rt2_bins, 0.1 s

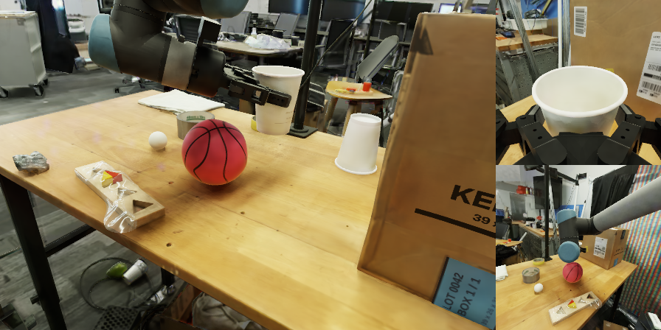R 630 -96 166, 66 -70 -26, -73 -69 1, 80. Camera 115 -371 312, 76 48 -44, 56 -83 6

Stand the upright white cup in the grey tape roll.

0 133 147 127 128 128 130 16
